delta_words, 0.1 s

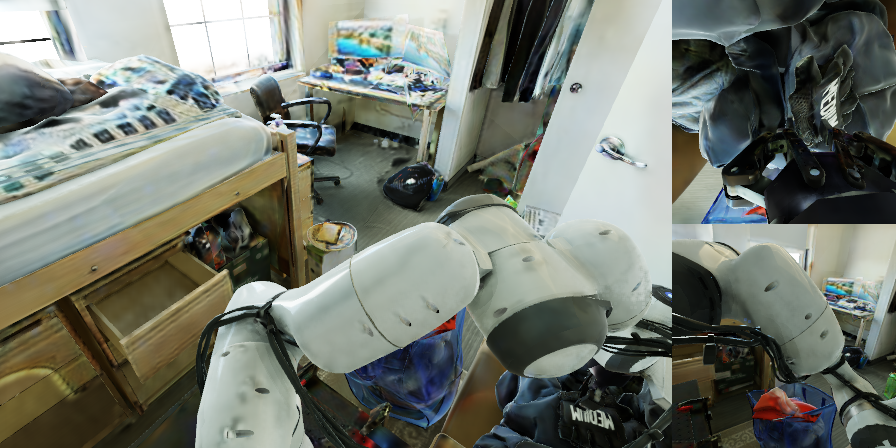R 572 785 401, 0 100 0, -65 0 -76, 40. Camera 1526, 0 59 81, 100 0 0

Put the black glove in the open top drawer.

R right 0 tipaway 0 close 40
